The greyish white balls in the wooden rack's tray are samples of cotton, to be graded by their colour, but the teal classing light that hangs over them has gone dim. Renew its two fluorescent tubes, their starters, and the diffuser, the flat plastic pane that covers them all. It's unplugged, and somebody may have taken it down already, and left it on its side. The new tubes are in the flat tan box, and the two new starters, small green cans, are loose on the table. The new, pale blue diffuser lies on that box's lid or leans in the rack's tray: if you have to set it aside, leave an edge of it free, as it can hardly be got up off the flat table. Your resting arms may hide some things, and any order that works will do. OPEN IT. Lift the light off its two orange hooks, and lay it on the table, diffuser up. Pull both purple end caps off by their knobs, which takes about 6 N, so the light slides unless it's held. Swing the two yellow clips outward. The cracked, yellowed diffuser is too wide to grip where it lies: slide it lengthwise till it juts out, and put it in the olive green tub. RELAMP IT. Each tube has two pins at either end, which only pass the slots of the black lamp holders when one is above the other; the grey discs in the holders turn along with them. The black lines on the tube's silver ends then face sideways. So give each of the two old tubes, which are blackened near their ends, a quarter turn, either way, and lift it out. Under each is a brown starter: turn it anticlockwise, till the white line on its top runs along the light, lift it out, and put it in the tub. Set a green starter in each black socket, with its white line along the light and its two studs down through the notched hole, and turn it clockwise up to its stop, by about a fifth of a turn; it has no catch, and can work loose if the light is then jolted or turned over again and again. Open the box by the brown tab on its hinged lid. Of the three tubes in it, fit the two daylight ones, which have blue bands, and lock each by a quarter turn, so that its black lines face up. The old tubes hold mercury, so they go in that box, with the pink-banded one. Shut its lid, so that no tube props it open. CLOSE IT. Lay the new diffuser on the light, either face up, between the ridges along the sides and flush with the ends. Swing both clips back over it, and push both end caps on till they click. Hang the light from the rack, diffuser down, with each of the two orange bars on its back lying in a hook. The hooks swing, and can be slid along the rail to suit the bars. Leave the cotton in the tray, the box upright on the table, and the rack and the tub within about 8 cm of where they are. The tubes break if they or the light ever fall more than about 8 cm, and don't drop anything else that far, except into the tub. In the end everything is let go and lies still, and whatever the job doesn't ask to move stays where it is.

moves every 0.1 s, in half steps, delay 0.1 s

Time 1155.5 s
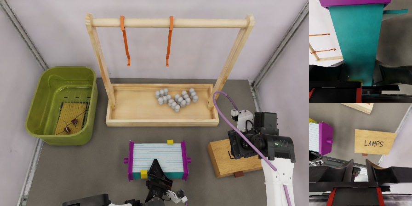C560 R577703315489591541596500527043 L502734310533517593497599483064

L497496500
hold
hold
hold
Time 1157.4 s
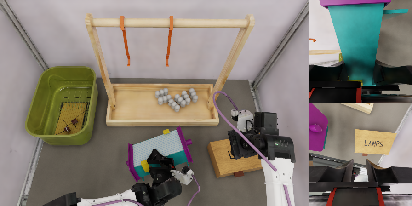C560 R577703315489591541596500527043 L504721317521545587535580451064

L457490508447470482490
L461490506449468481490
L465492507451468478490
L468498507453468479490
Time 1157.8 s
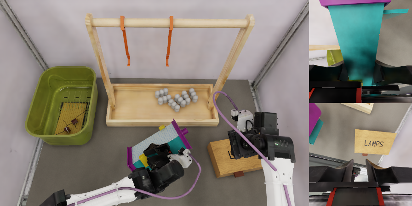C560 R576703315489591541596500527043 L502713321518558579555561443064

L474508507454468477490
L475514508454468477490
L478514508454468474490
L481510507456468471490
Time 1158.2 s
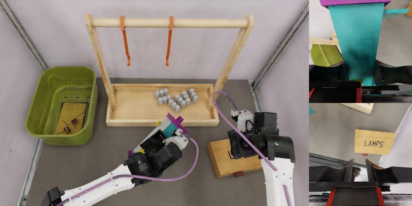C560 R576703315489591541596500527043 L501708324518566573571543444064

L482504509459468468490
L485502508461466465490
L490502509464466465490
L491502511467466462490
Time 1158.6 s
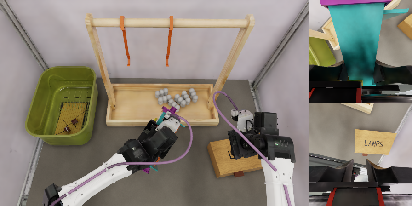C560 R576703315489591541596500527043 L500704329521571567585521452064

L495502512468466460490
L497500513470466457490
L499496517473464454490
L502492520476464454490
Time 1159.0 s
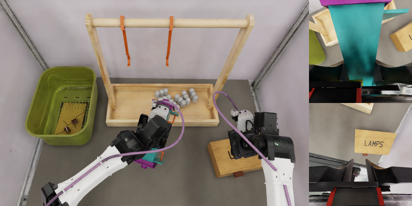C560 R576703315489591541596500527043 L498701333524573564594499466064

L500490518479464454490
L501484521484466453490
L500482518487470456490
L500480516492472457490
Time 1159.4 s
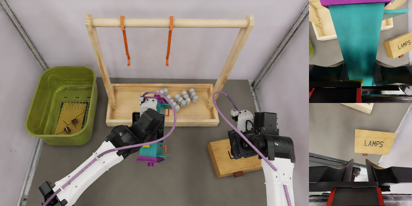C560 R576703315489591541596500527043 L497701337525573564597481484064

L498482509494476464490
L498486499495484472490
L501486493495492478490
L501486493497496482490
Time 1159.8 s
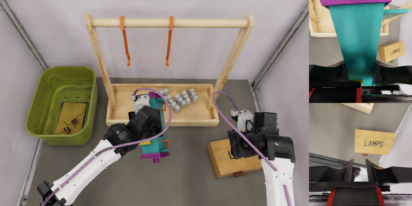C560 R576703315489591541596500527043 L496700339526571565595470495064

L501488493497498485490
L498488493497498487490
L498490493497500487490
L498490493498500490490
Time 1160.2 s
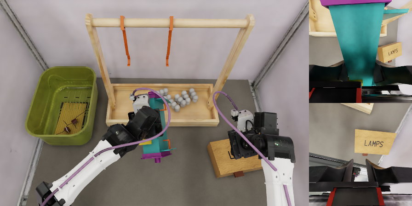C560 R576703315489591541596500527043 L497700339527571565594467496064

L499490494498500493490
L504494498
L506500499
L504502501
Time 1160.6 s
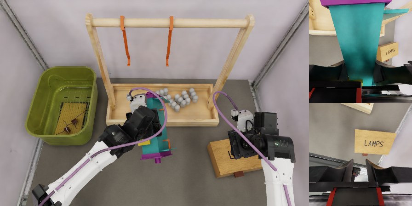C560 R576703315489591541596500527043 L496698338530570565593463497064

hold
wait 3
L504492511502490488490
L506482521503478474490
L507476529505468463490
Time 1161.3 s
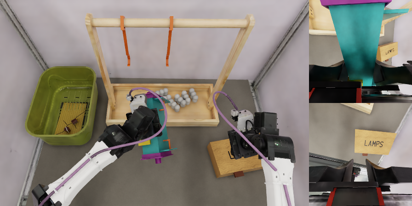C560 R576703315489591541596500527043 L497697338531569565592460499064

L502472535509462455490
L492470535510458454490
L488462534513454453490
L486454535518452453490
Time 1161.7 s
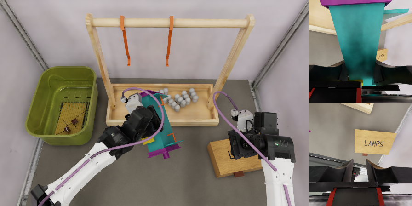C560 R576703315489591541596500527043 L498697341532564570583446511064

L488448537522450451490
L486450538525448451490
L486450535525448451490
L485452537528448453490
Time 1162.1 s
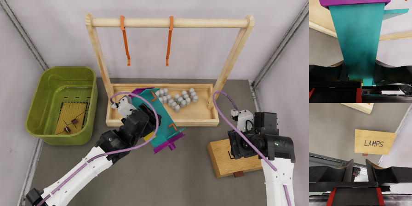C560 R576703315489591541596500527043 L496695345527555579568431524064

L486450533531448453490
L486448530534448453490
L481446529537446453490
L477442531538446454490
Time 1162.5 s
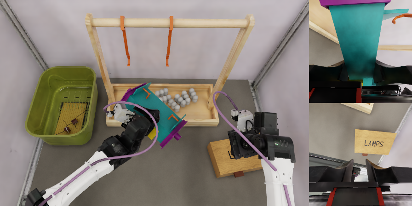C560 R576703315489591541596500527043 L495694349518543588550419530064

L473440529540444455490
L471440528543442455490
L470448527543442458490
L471462525543442461490
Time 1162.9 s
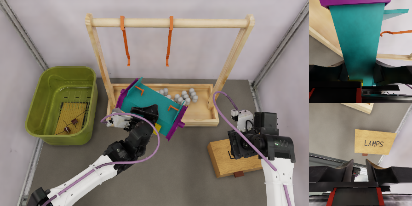C560 R576703315489591541596500527043 L494688352505527596530408525064

L472478524541442464490
L477502525538440469490
L479516522536440473490
L483526530529450480490
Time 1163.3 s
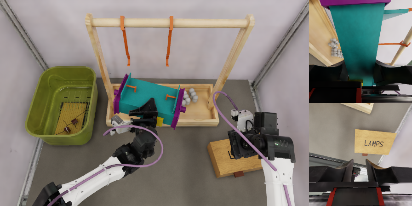C560 R576703315489591541596500527043 L492683356482506598508401508064

L483526536520460488490
L483524536514470493490
L490512525508480496490
L491498526505488497490
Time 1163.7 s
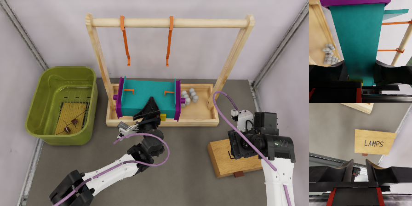C560 R576703315489591541596500527043 L492688359469500595504400501064

L494490526503492500490
L498492527
L503502528
L505516528495500506490
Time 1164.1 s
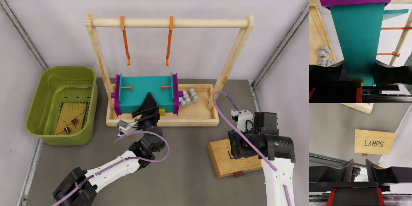C560 R576703315489591541596500527043 L490684362464497593499400497064

L510524529492502509490
L511526530492504509490
L514526524492504509490
L516528518492506509490
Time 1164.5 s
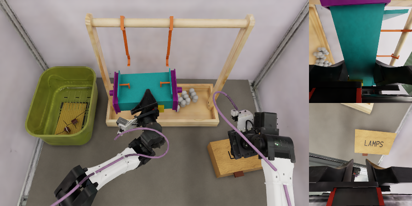C560 R576703315489591541596500527043 L489683365462497592499400496064

L520530514492506509490
L521530512492508509490
L521528512492508509490
L519528511492508509490
L518526510492506509490
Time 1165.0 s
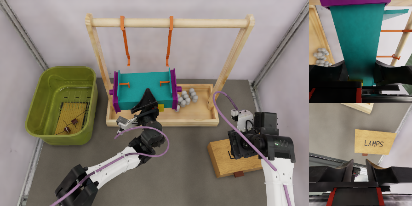C560 R576703315489591541596500527043 L489683366462497592500400497064

L512520507495504506490
L505508504
hold
L494488498
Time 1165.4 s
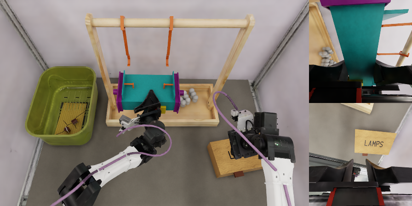C560 R576703315489591541596500527043 L492688367465499594505400501064

L493488499
L493488499
L493490499
L494492498
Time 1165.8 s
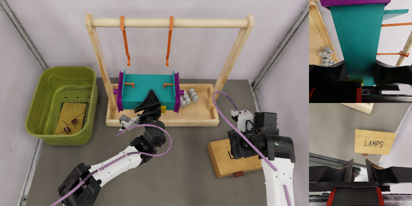C560 R576703315489591541596500527043 L492687367465499594504400501064

L494492498
L495492496
L497494497
L497494497
L497496497
L497496497
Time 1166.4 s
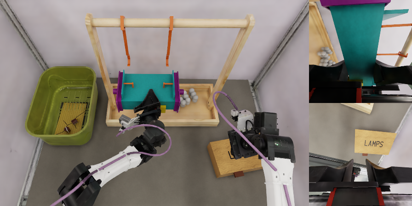C560 R576703315489591541596500527043 L492687367464499593503400500064

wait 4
L502498507500502500490
L503498513502504501490
L502498520
L501500527
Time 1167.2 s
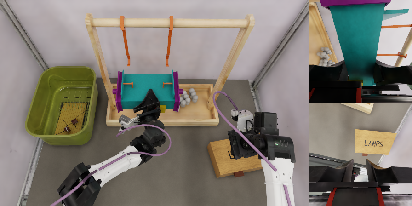C560 R576703315489591541596500527043 L491686368464498593503400499064

L505502541500504503490
L512506551499506504490
L518514559495508506490
L521524559492508509490
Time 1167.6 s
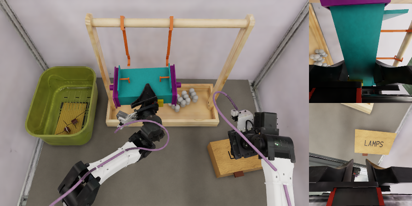C560 R576703315489591541596500527043 L489682373461496592499400495064

L524528556490510512490
L523528553491510511490
L523528550491510511490
L522526552492510509490
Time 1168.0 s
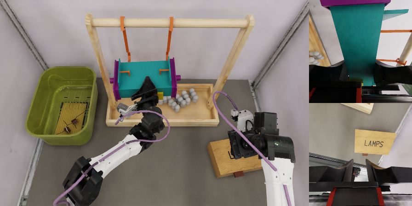C560 R576703315489591541596500527043 L489681380462496592500400496064

L521528553492510509490
L521530553492508506490
L519532552492508506490
L519532552492508506490
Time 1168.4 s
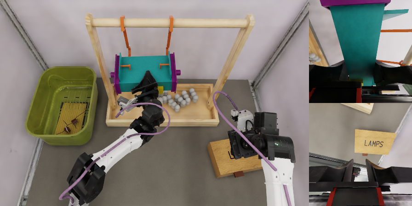C560 R576703315489591541596500527043 L489680386462496592500400496064

L519532552491508508490
L518532554492508509490
L518532554494508508490
L516532552492508506490
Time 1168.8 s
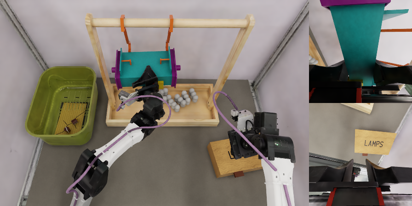C560 R576703315489591541596500527043 L489680392462497592501400497064

L516532552492508506490
L515528551492508506490
L513520550496508505490
L510516550497506503490
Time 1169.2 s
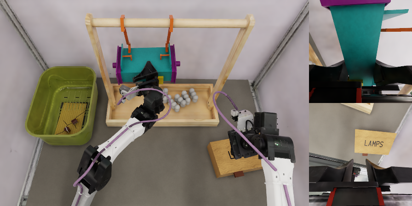C560 R576703315489591541596500527043 L489681400462497593502400498064

L511516537499506502490
L514518524497506503490
L516522503499506502490
L522522489501506498490
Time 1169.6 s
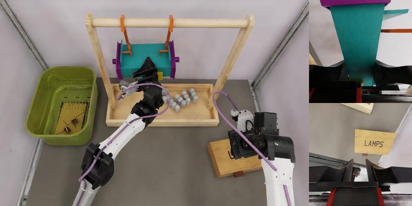C560 R576703315489591541596500527043 L489681403462497592501400497064

L522528479
L519534474
L514524465500504500490
L510500454
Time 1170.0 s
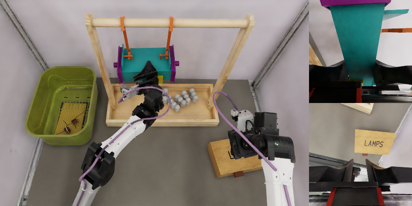C560 R576703315489591541596500527043 L490687402463497593500400497064

L507502451497502503490
L505502457
L504502464
L505502473
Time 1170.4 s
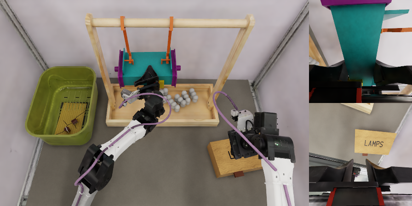C560 R576703315489591541596500527043 L491688397463497593500400497064

L503502474496502505490
L505504473496504505490
L504508470495504506490
L506510468495504506490
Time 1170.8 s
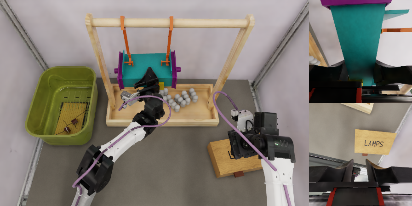C560 R576703315489591541596500527043 L490688395463497593500400497064

L507508472496502505490
L507508480496502505490
L506508484496502505490
L506508487495502506490
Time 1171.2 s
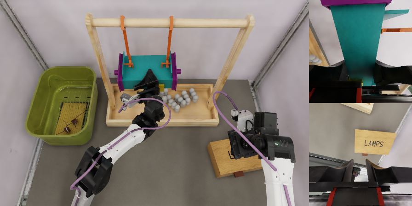C560 R576703315489591541596500527043 L491688393464497593500400497064

L503508487495502506490
L505508488495502506490
L505508488495502506490
L506506492496502505490
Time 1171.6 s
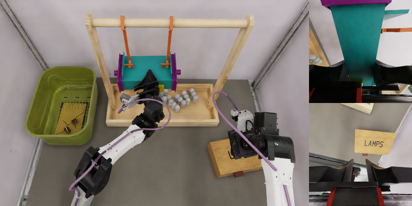C560 R576703315489591541596500527043 L490688392464497593501400497064

L504506495
L503506500
L499506502
L499506502
